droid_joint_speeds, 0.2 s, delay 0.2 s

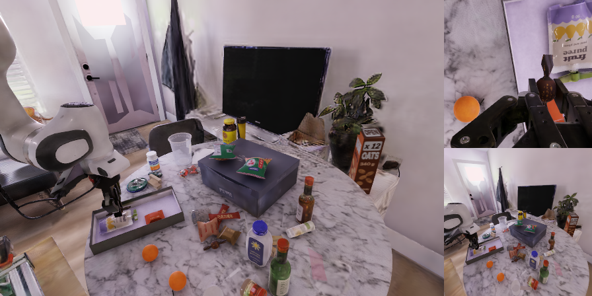R joints 58 7 -25 -163 19 170 48, 311 173 112, 0 2 -100, 56 83 2, 23. Camera 150 -427 588, 66 59 -47, 64 -76 -6

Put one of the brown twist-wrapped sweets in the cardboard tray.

[-0.47, 0.29, 0.40, 0.10, -0.05, 0.21, -0.01, 1.00]
